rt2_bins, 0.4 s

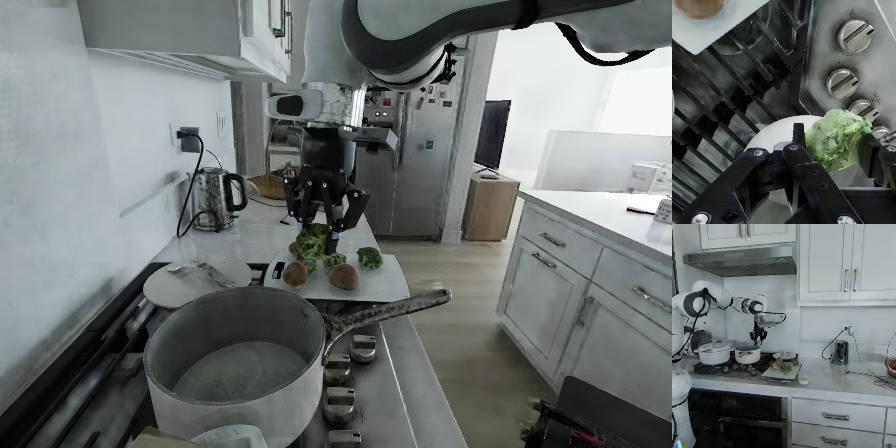R 531 261 209, -4 12 -99, -99 -12 2, 37. Camera 225 584 408, 61 -71 -35, -75 -66 5

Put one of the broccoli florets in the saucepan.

0 118 175 128 136 129 148 207
